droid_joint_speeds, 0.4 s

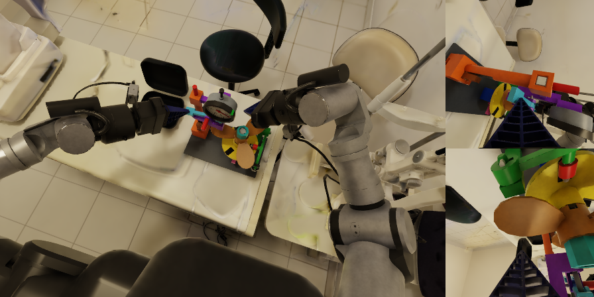R joints -69 -29 29 -73 -72 78 60, 507 33 168, 18 54 -82, -95 32 0, 0. L joints -3 87 -12 -122 114 13 40, 432 197 209, 68 -61 -42, 31 -28 91, 0. Camera 163 0 786, 32 10 -94, 31 -95 0

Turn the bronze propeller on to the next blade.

[0.09, 0.04, 0.04, 0.06, 0.04, -0.11, -0.09, 1.00, -0.01, -0.04, -0.02, 0.02, -0.01, 0.01, 0.03, 1.00]
